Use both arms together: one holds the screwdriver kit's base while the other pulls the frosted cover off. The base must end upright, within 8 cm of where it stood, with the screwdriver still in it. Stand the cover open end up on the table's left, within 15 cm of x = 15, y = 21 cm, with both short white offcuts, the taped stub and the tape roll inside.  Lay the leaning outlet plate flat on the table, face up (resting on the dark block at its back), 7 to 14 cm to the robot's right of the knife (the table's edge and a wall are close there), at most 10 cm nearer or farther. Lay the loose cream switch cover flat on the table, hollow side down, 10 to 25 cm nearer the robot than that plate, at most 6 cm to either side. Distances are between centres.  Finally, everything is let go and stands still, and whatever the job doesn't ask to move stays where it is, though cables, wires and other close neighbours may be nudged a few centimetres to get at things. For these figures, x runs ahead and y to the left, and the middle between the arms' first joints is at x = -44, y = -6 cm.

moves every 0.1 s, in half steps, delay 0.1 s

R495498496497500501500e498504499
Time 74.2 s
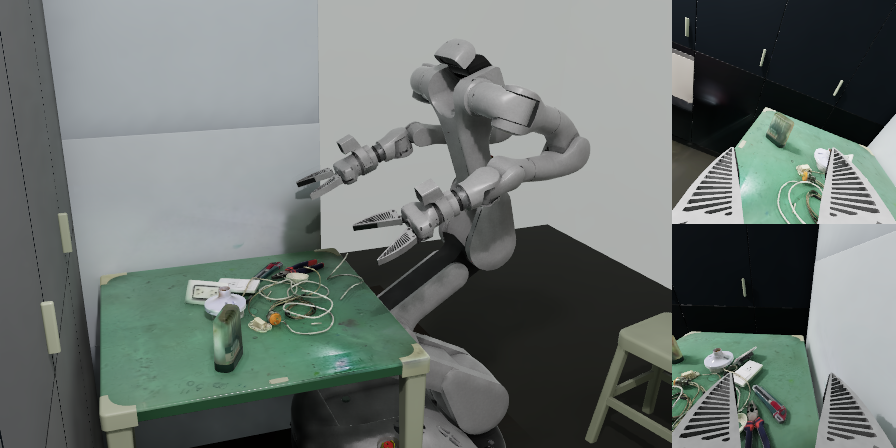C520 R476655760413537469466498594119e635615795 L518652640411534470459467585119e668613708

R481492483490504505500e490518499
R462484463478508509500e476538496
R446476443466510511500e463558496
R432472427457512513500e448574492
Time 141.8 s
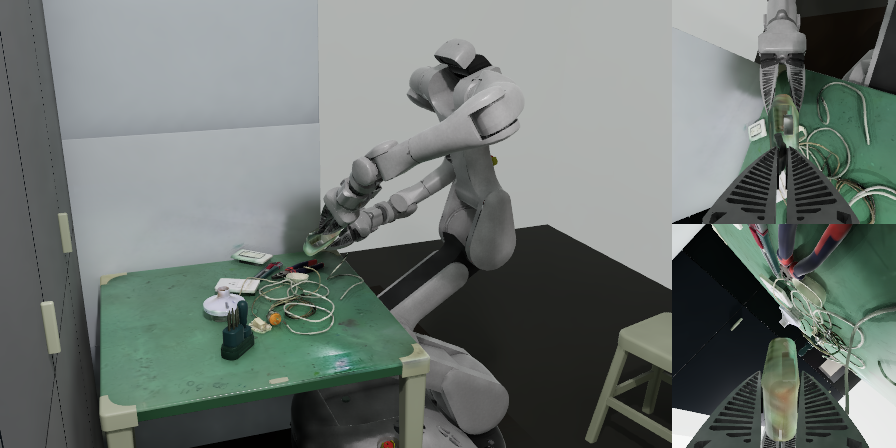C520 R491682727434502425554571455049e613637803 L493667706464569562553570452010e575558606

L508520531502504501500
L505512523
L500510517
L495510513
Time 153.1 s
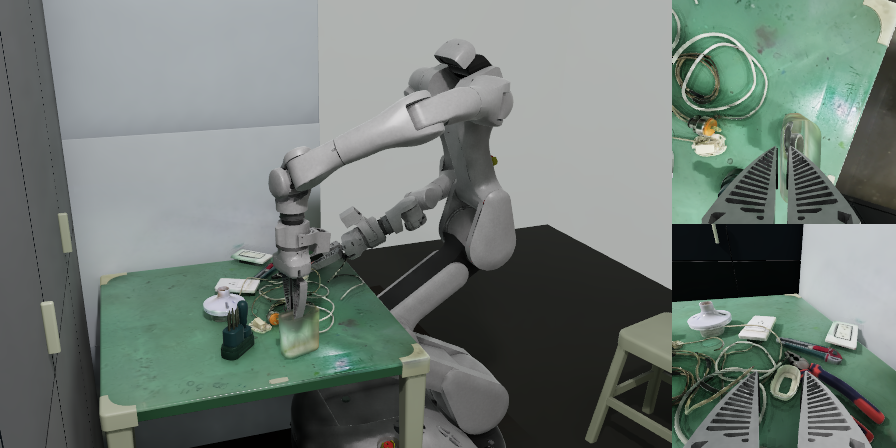C520 R479703725412547496495499600057e610642791 L477693628500600499556499417013e542561625

R486532504 L499448502
R483520505e494504487 L515452501
R479518505e501500479 L531448502
R481516506 L530448498
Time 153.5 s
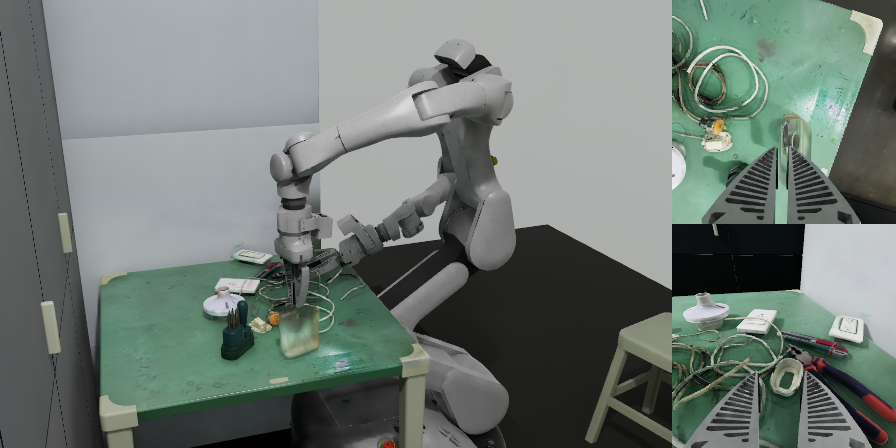C520 R476709725412547496495499600057e608643790 L480682628501600500555499417013e547555622

R486512504 L529458497
R486508504 L528468499
R488506504 L523474500
R490504505 L520480498
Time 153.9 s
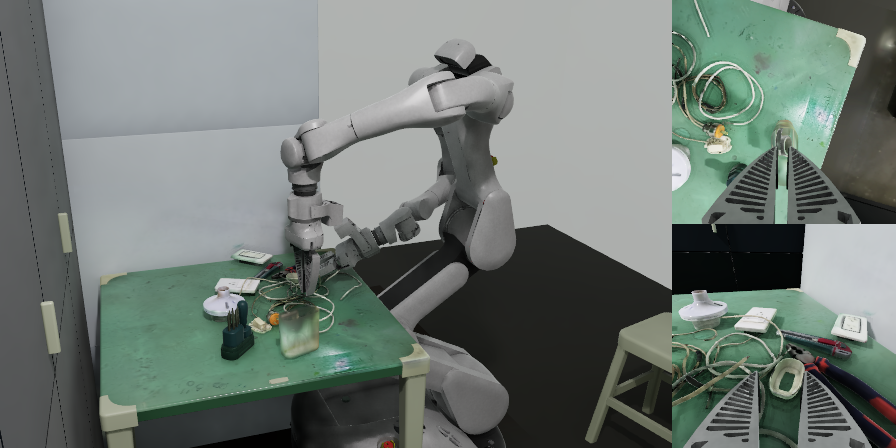C520 R475711725412547496495499600057e607644787 L485676628500600499555500417013e553550618

R492504506 L517484500
R492504506e507496487 L515488501
R494504506e507496487 L512490502e508478503
R500508506 L510490501e504478506
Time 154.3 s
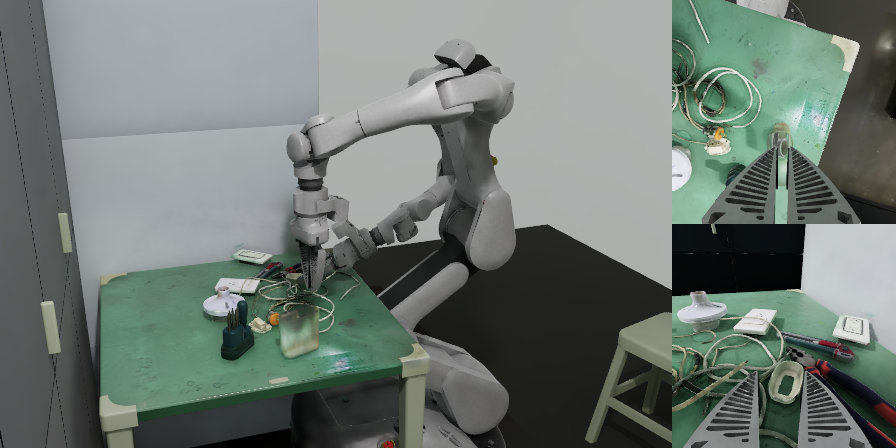C520 R473711725412547496495500600057e607644786 L489675627501600499556499417013e557548617

R499508508 L501484504
R497506508 L504488506
R495504507 L509492503
R495504507 L506494502
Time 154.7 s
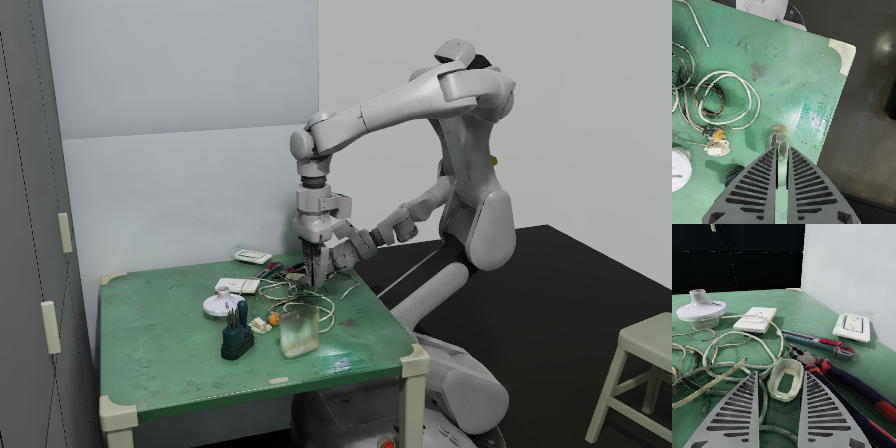C520 R473712725412547496495499600057e607644786 L489672627500600500555500417013e558545617

R495502507 L504498501
R495500507 Le498490506
R495500507500502500495 Le498490506
R497500503500500500495 L494494504
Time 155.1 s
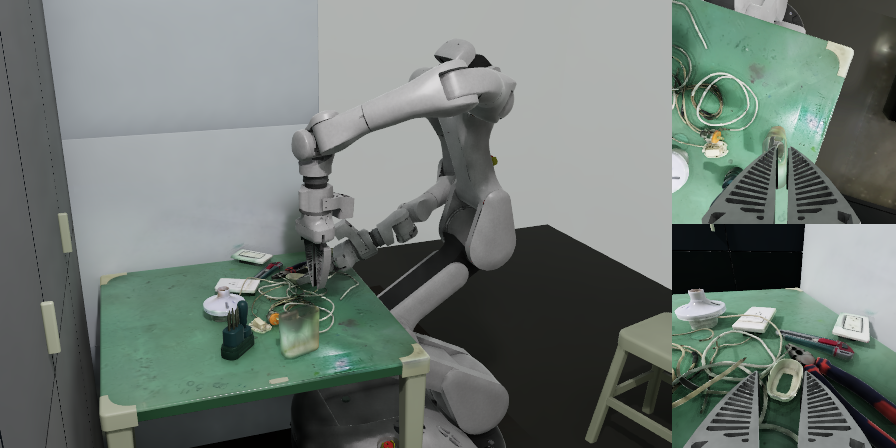C520 R473712725412547496496499600054e607644785 L490672627500600499556499417013e558545617

R499500504500500500492 L496496505
R499502502500500500492
R500502500500500500492
R500502500500500500492
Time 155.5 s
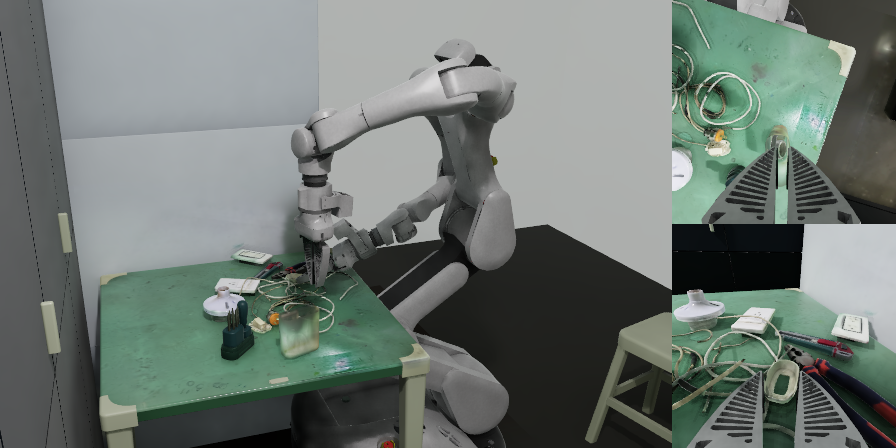C520 R473712726412547496496499600045e607644786 L490672628500600500556500417013e558544618

R500502500500500500495
R502502501500500500495
R502502501500500500506
hold
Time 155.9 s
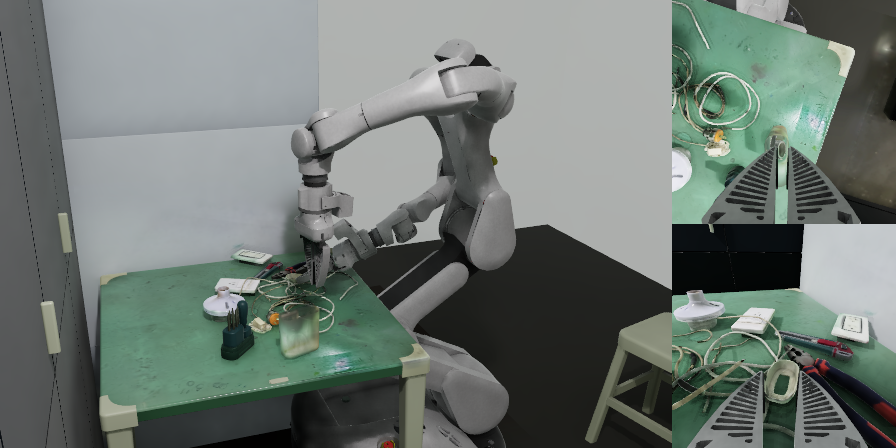C520 R473712726412547496496500600044e607644786 L490672628500600500556500417013e558544618

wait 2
R503480503
R505458504500498500500
R503436510499490502500
R504428512499484502500e528480542
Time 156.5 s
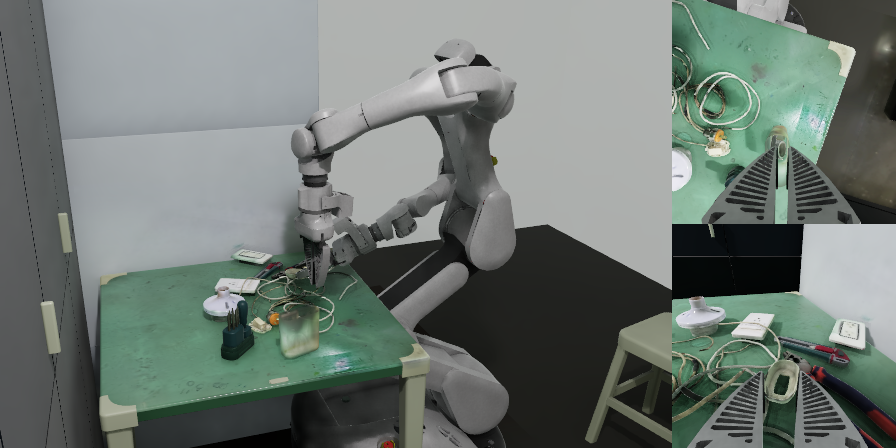C520 R472704726412546494493500600044e609643788 L490672628500600500556500417013e558544618

R504456512501490503500e522484523
R506488506
hold
hold
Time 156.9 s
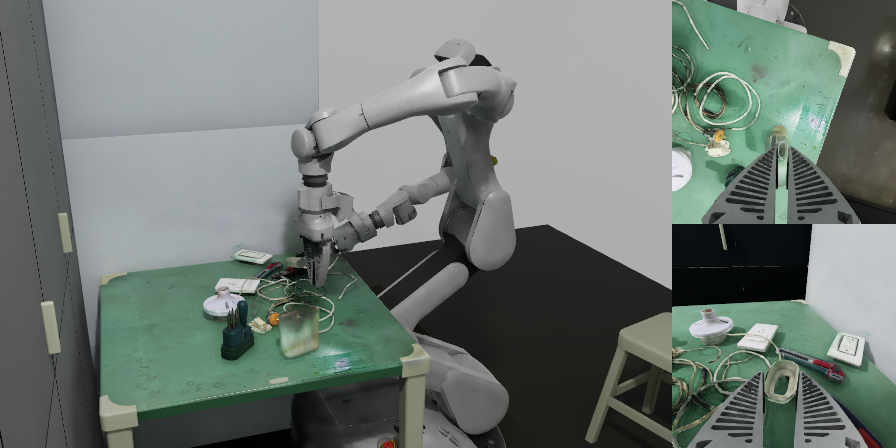C520 R473699728412546490489500599044e611641793 L490672628500600500556500417013e558544618

hold
R506492519526488505500
R508486537552476510500
R516488539564470510500
R515486541566470511500
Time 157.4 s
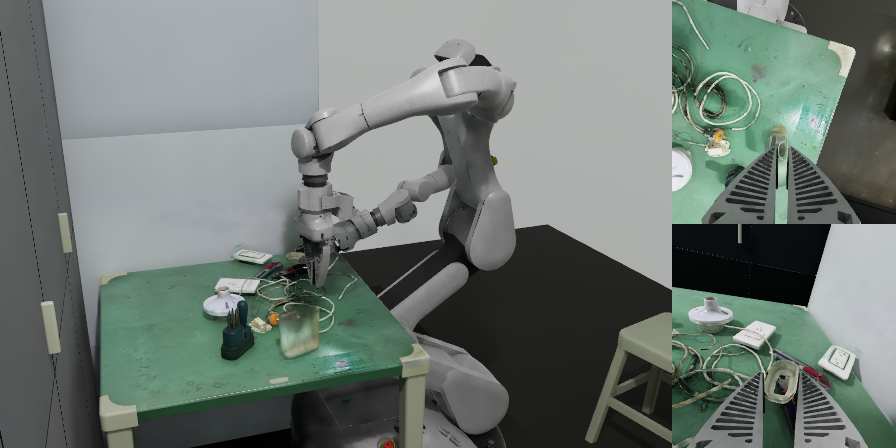C520 R474697734410543491477470593044e609641801 L490672628500600500556500417013e558544618

R511484542564470512500
R511484542564470512500
R511484542564470512500
R508484543566470513500
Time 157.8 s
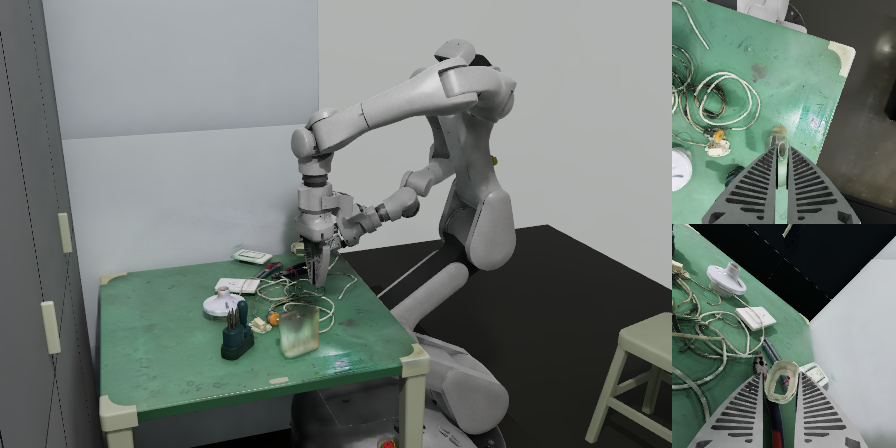C520 R477695743409540492464431563044e602639816 L490672628500600500556500417013e558544618

R507482545565470514500
R505482546565470514500
R502484543565472514500
R495484545567474515500
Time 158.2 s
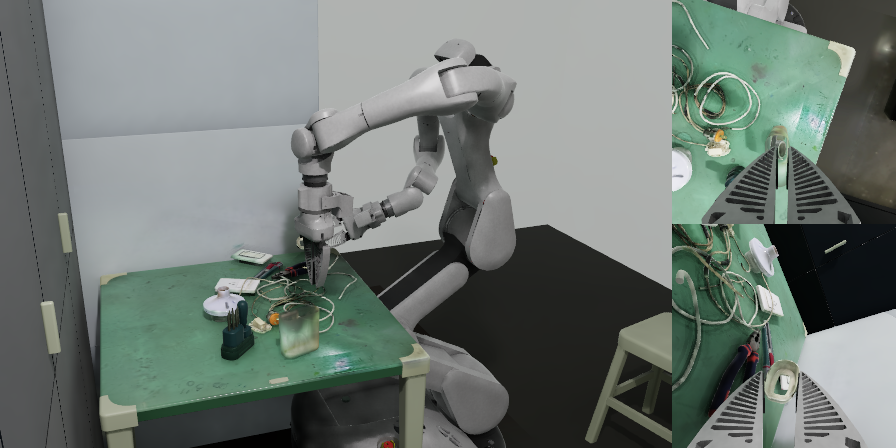C520 R481693751408537489462409518044e591637828 L490672628500600500556500417013e558544618

R487486542566476517500
R502504541571476515500
R509518541581474516500
R511524542590474517500e517490506
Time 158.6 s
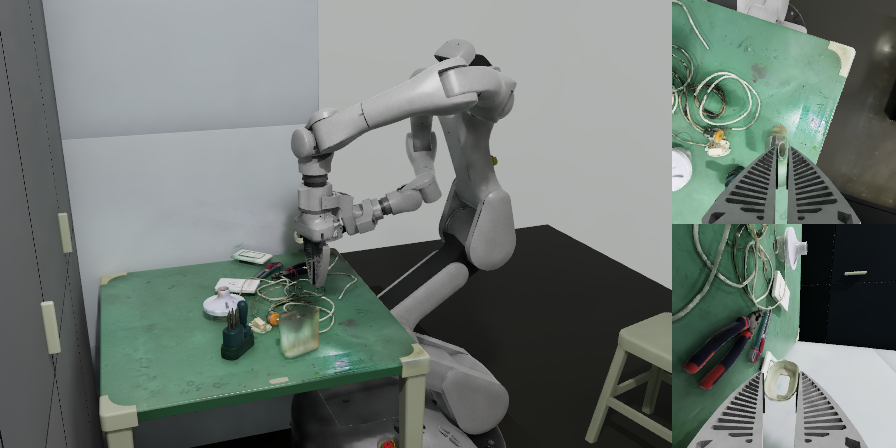C520 R478691757406531489471406481044e587635832 L490672628500600500556500417013e558544618

R508526543595472519500
R506532542601472521500e543488498
R507536545603472521500e548486496
R514548543598476518500e541486498
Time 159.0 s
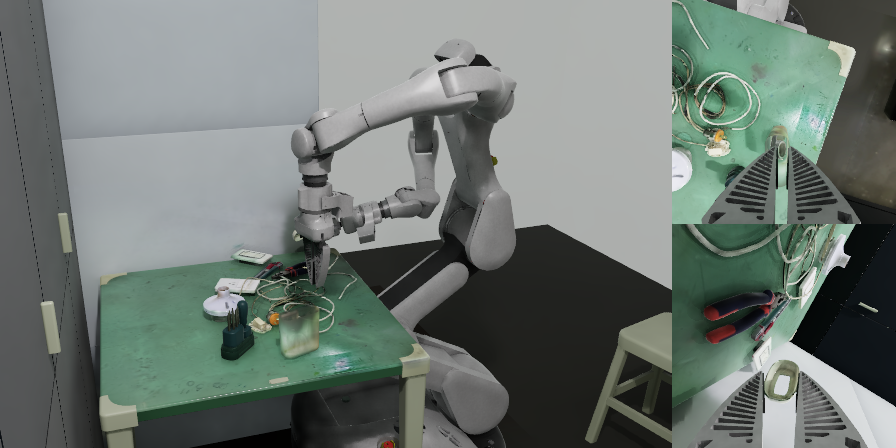C520 R476691762403523488491426433044e589633833 L490672628500600500556500417013e558544618

R516550539586478514500
R508538531573480511500
R503530527567482513500
R501528526567482515500e499490510
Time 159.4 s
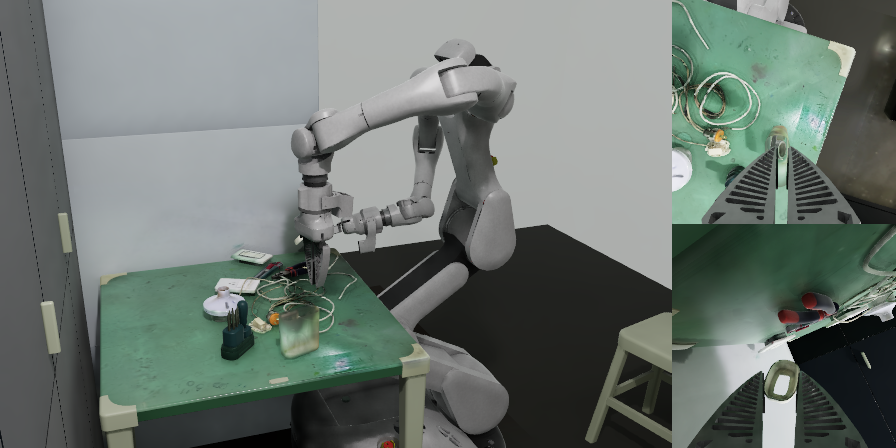C520 R477698769403518486508473404044e592631834 L490672628500600500556500417013e558544618

R498540525550486509500
R498550523534490506500
R495544515518494504500
R494538506
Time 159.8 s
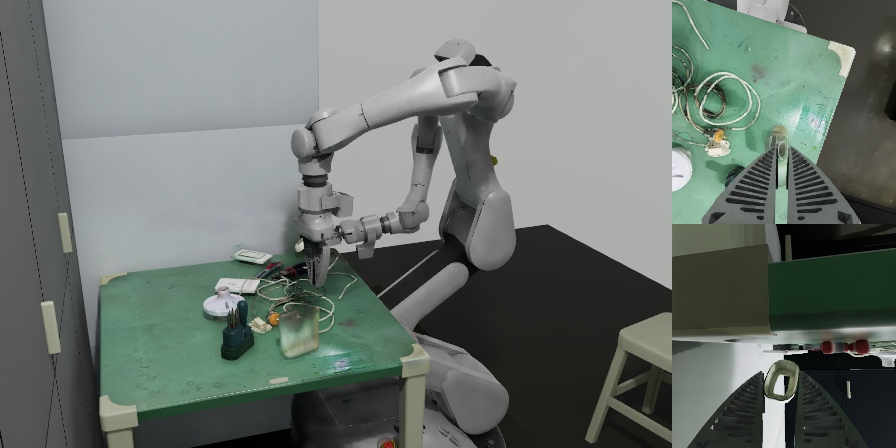C520 R476706774403517484517501401044e591632834 L490672628500600500556500417013e558544618

R499526497
R499520496
R500510494
R498502493
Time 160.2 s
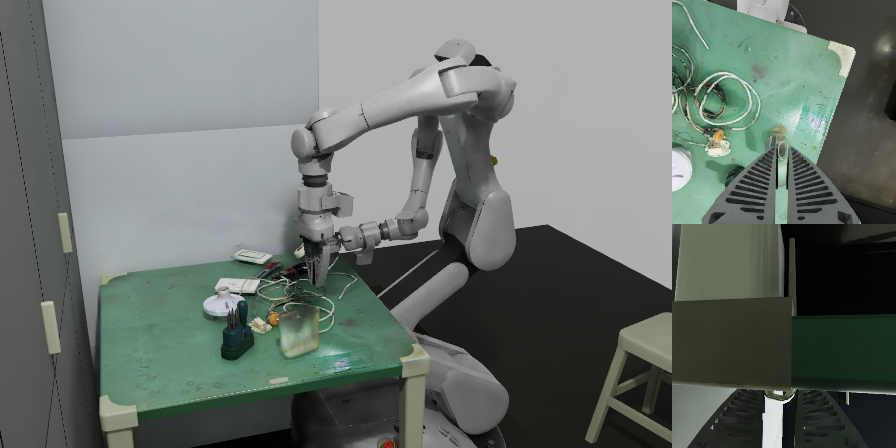C520 R476710775403517484517501401044e591634831 L490672628500600500556500417013e558544618

R500500494
R500500494
R502500494
R502500494
R501500496
hold
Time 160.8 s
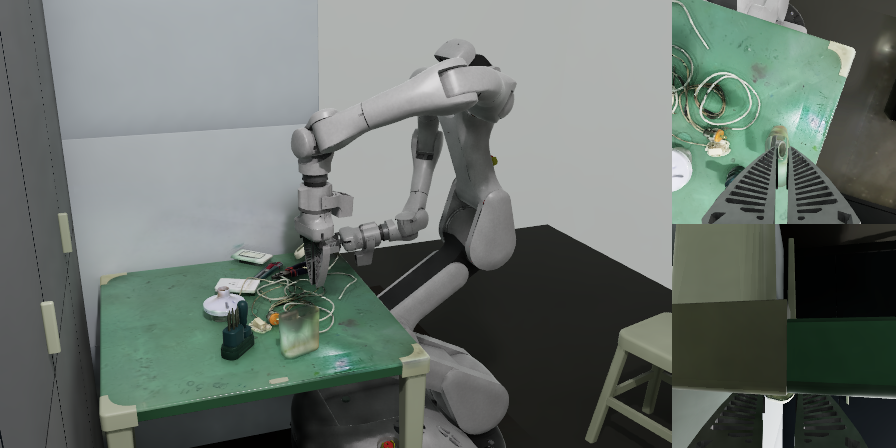C520 R476710774403517483517501401044e591635831 L490672628500600500556500417013e558544618

hold
hold
R500500500500500500524
R500500500500500500524
R500500500500500500515
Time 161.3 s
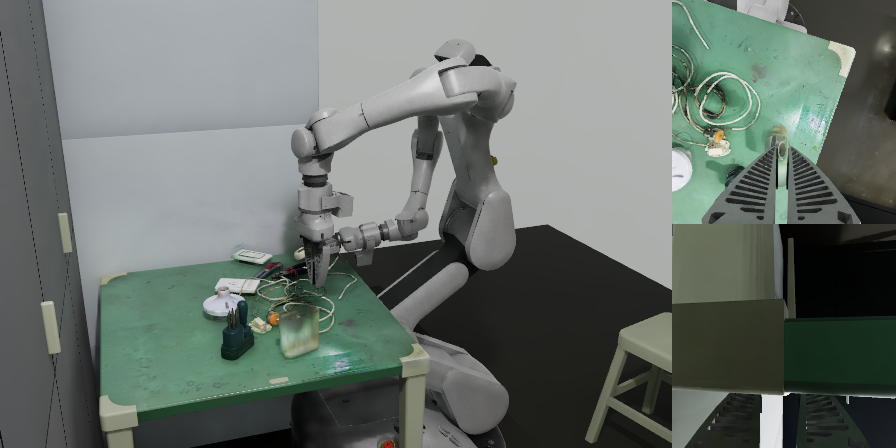C520 R476710774403517483517501401065e591635831 L490672628500600500556500417013e558544618

hold
hold
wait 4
R508474501
R518450504
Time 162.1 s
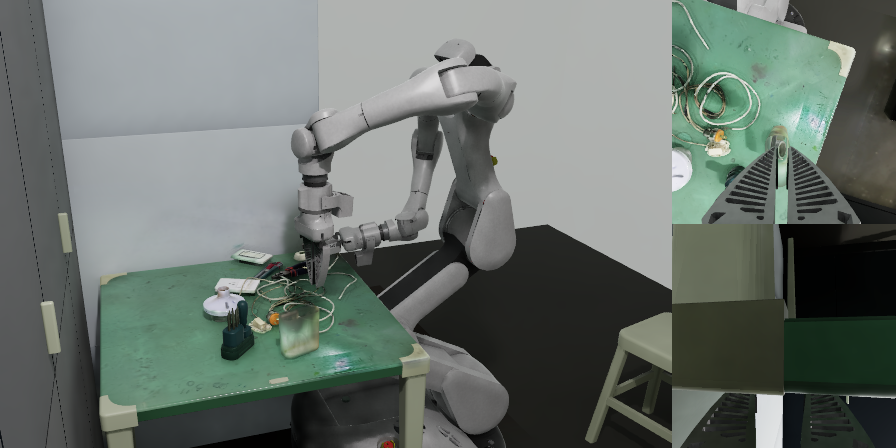C520 R476708774403517483517500401067e592633833 L490672628500600500556500417013e558544618

R539436503
R558436497
R575438491
R584438489
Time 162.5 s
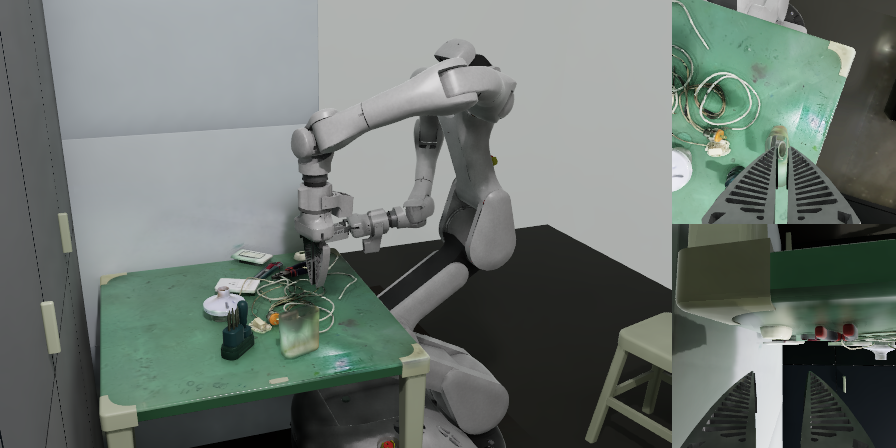C520 R486695772403516483517500401067e595625839 L490672628500600500556500417013e558544618

R553464495e542464508
R520492503e526484499
R507504505
hold
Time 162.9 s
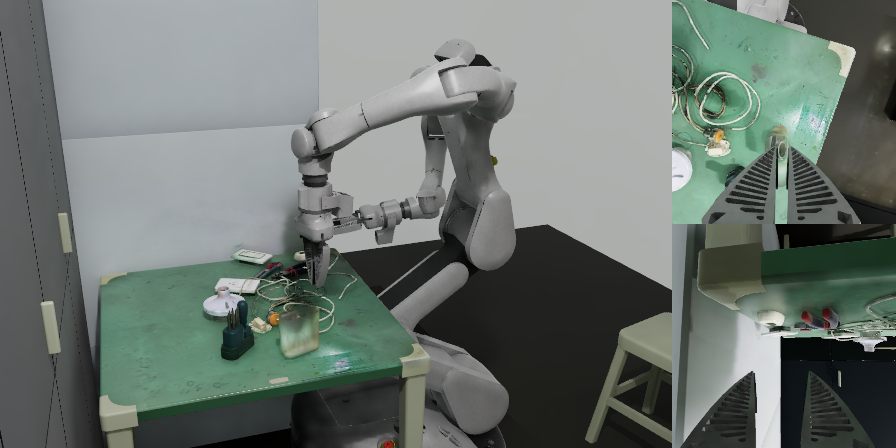C520 R493690772403517483517500401067e600620840 L490672628500600500556500417013e558544618

hold
hold
hold
hold
hold
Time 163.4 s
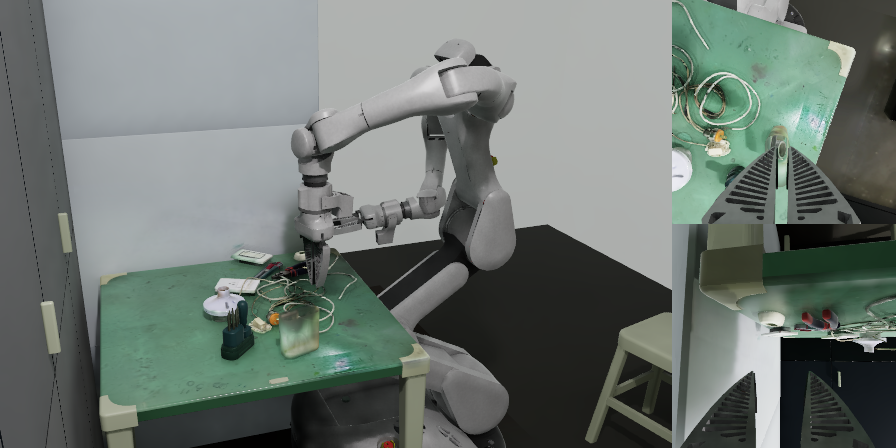C520 R493690772403517483517500401067e600620840 L490672628500600500556500417013e558544618

hold
hold
hold
hold
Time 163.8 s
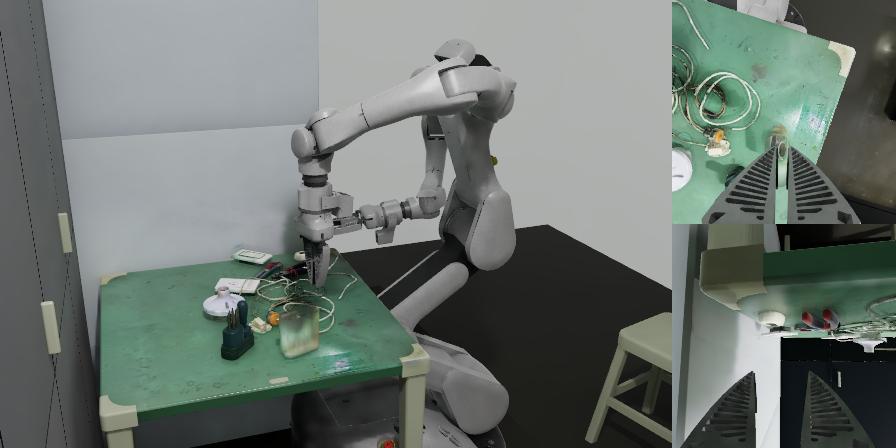C520 R493690772403517483517500401067e600620840 L490672628500600500556500417013e558544618

hold
hold
hold
hold
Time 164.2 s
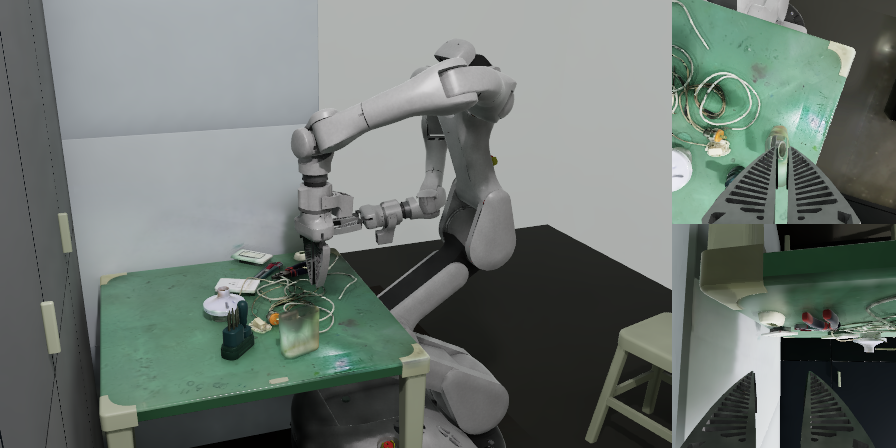C520 R493690772403517483517500401067e600620840 L490672628500600500556500417013e558544618

hold
hold
hold
